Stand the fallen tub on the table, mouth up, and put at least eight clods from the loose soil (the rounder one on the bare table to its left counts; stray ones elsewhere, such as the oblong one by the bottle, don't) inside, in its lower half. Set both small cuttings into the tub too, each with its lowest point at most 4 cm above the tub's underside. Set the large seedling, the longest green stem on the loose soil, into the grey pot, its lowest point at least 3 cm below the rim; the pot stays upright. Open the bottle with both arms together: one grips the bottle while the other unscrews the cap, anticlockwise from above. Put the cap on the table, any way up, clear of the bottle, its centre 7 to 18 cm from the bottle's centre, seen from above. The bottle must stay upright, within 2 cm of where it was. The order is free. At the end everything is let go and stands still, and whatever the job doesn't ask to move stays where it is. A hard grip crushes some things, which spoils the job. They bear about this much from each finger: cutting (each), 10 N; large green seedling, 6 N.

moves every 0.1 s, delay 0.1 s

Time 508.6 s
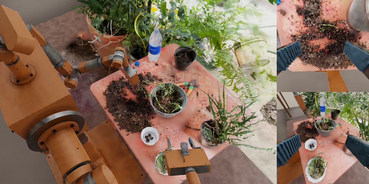C558 R549728330494550586600500507088e496742257 L490767441514598510557500418085e416735429

L496502506
hold
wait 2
L496501498500503501500e498501499
L487505494500510502500e492505495
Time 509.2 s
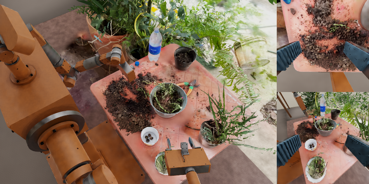C558 R549728330494550586600500507088e496742257 L489767442515598510556500417085e411737430

L477510490499518504500e483509491
L469513486498522505500e479511488
L468513486498522504500e477511488
L471511488498520504500e479509489
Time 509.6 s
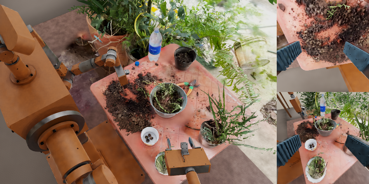C558 R549728330494550586600500507088e496742257 L478772436511599504527501404085e406740427

L481507492498513503500e487505493
L493503497499504501500e494502497
hold
hold
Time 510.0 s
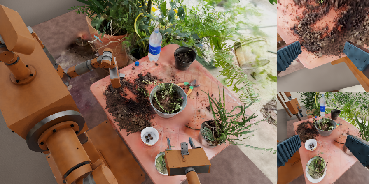C558 R549728330494550586600500507088e496742257 L473773434509600502516500401085e401742424

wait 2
L500510493500500501500e497501497
L500534478499500505500e493503490
L496552466498500508500e491504484
L494544470499500506500e492503486
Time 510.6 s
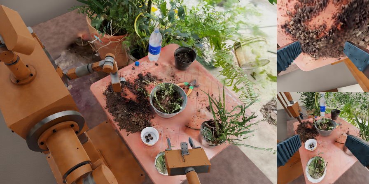C558 R549728330494550586600500507088e496742257 L472786427503600500517500401085e399742422

L496520486e496502493
L498504497
hold
hold
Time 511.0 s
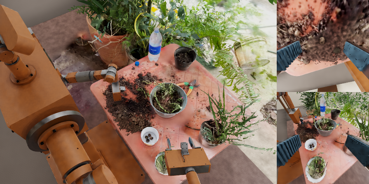C558 R549728330494550586600500507088e496742257 L471791423500600500517500401085e398743419

hold
L501502500500500500494
L501504500500500500494
L501508500500500500487
L501513500500500500487
L501510500500500501487
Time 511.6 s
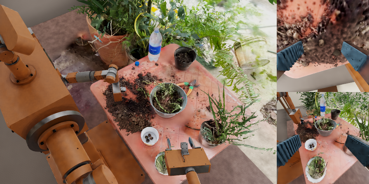C558 R549728330494550586600500507088e496742257 L472794423501600500517500401071e397743419

L500510500500500501487
L500511500500500500487
L499507501500500500487
L499502500500500500487
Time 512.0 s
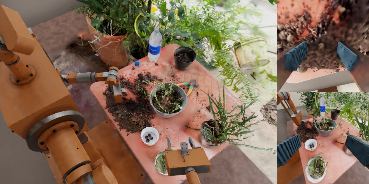C558 R549728330494550586600500507088e496742257 L472797423501600500517500401056e397743419

L500500500500500500487
L500500500500500500487
L500500500500500500487
L500501500500500500487
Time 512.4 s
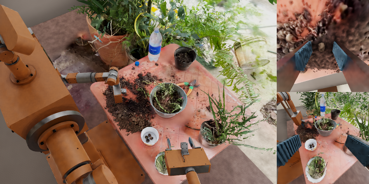C558 R549728330494550586600500507088e496742257 L472798423500600500517500401037e397743420

L500500500500500500487
L500500500500500500487
L500500500500500500487
L500500500500500500487
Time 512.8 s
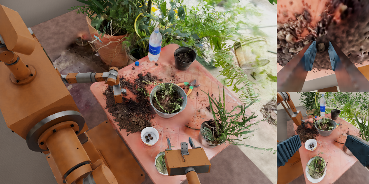C558 R549728330494550586600500507088e496742257 L472798423501600500517500401019e397743420

L500500500500500500489
L500500500500500500493
hold
hold
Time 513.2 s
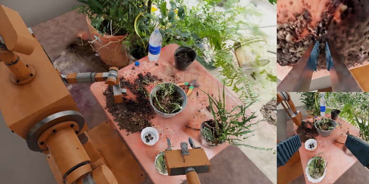C558 R549728330494550586600500507088e496742257 L472798423501600500517500401012e397743420

hold
L500500500500500500505
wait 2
L500501500
L500495500
L500488500
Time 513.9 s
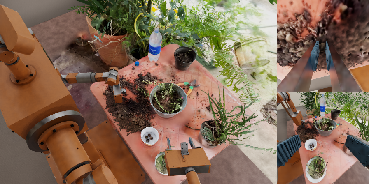C558 R549728330494550586600500507088e496742257 L472797423500600500517500401012e397743419

L501486500
L501487500
L501487500
L501486500
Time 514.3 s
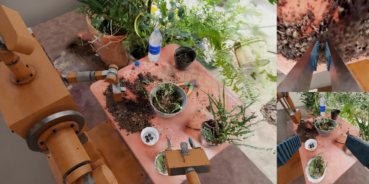C558 R549728330494550586600500507088e496742257 L471792423500600500517500402012e398743419

L501486499
L501487499
L501493500
L501498500
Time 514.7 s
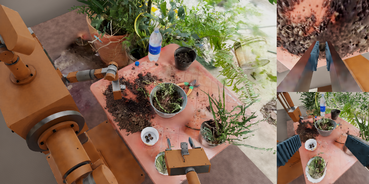C558 R549728330494550586600500507088e496742257 L472787423500600500517500402012e400742419

hold
hold
L505501494500502498500e501500498
L521503477499506494500e504499492
L539504455498512490500e509497483
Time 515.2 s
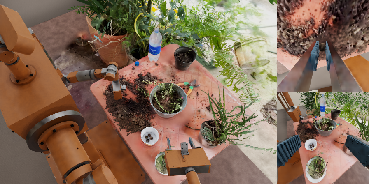C558 R549728330494550586600500507088e496742257 L476787420505600500514499401012e401742417

L551501435498516486500e513495476
L557496419498519483500e514494473
L558490410497520481500e514492471
L552483409497520480500e513491471
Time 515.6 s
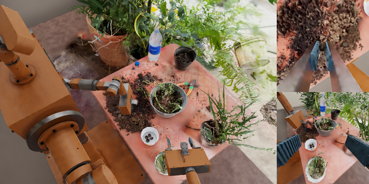C558 R549728330494550586600500507088e496742257 L500786387529595492486496401012e406740408

L542479417498518482500e511492475
L530480433498514486500e510492480
L517486458498508491500e506495488
L506495484499503497500e502498496
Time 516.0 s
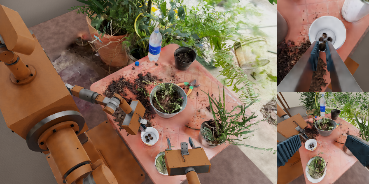C558 R549728330494550586600500507088e496742257 L514777359546587481465498406012e410737399

L501500498
hold
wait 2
L503504497e503499500
L511515492e509496501
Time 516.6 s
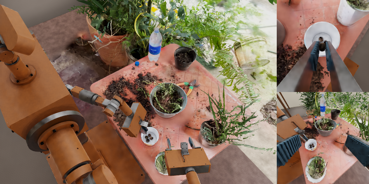C558 R549728330494550586600500507088e496742257 L514778358546587481464498407012e411736399

L519527488e516493503
L521533488e519491504
L517531492e518491503
L511521496e512494502
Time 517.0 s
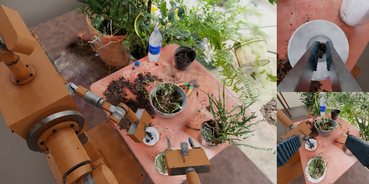C558 R549728330494550586600500507088e496742257 L522792353546587481465498406012e416734400

L505508500e505497501
hold
hold
hold
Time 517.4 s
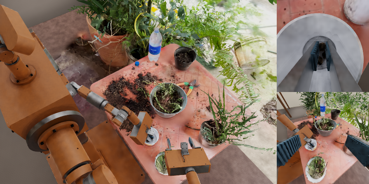C558 R549728330494550586600500507088e496742257 L523794353545587481465498406012e419733400

hold
L500500500500500500514
L500500500500500500508
L497497502500500500516e491502487
L495495504500500500511e488503484
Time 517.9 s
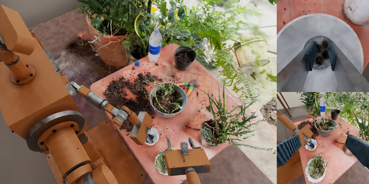C558 R549728330494550586600500507088e496742257 L524793354546587482464499407027e418733399

L495498500499499501506
hold
hold
hold
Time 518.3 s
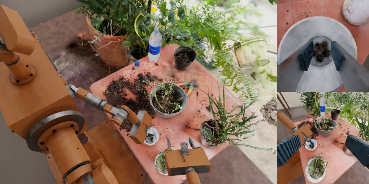C558 R549728330494550586600500507088e496742257 L522792354545587481465498406033e415734395

hold
L497489501e496501498
L489467505e490504494
L481451509e485506491
L482460508e486505492
L492483503e493502496
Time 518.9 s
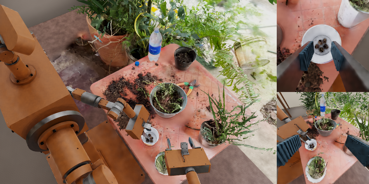C558 R549728330494550586600500507088e496742257 L517776357546587481466498406033e412735393

L498498500
hold
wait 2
L496506513502500502500e498502505
L484523548506500508500e495507519
